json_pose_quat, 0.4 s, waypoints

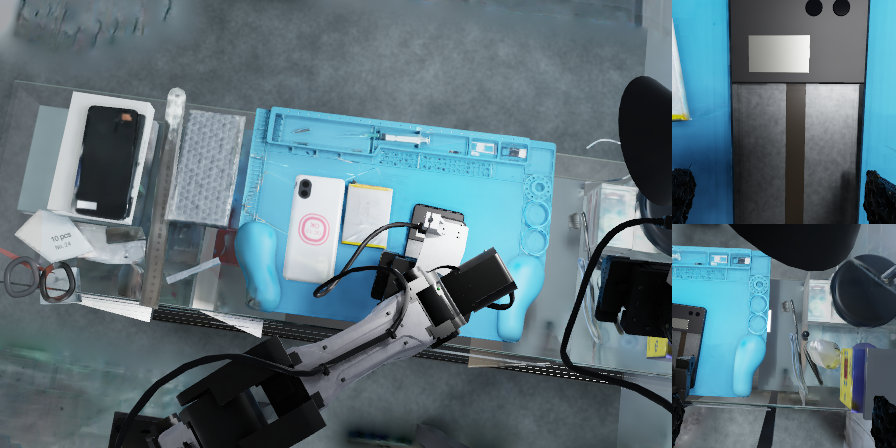R 279 -268 322, 48 2 -88, 4 -100 0, 94. L 281 -57 37, 34 2 -94, -10 -99 -5, 86. Camera 135 42 1142, 18 3 -98, 14 -99 0
{"right": {"position": [0.279, -0.268, 0.322], "rotation": [0.006, -0.969, -0.018, -0.246], "gripper": 0.094}, "left": {"position": [0.281, -0.057, 0.037], "rotation": [0.018, -0.983, 0.056, -0.173], "gripper": 0.086}}

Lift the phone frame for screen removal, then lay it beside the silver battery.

{"right": {"position": [0.279, -0.267, 0.322]}, "left": {"position": [0.286, -0.064, 0.056], "rotation": [-0.001, -0.977, 0.040, -0.209], "gripper": 0.087}}
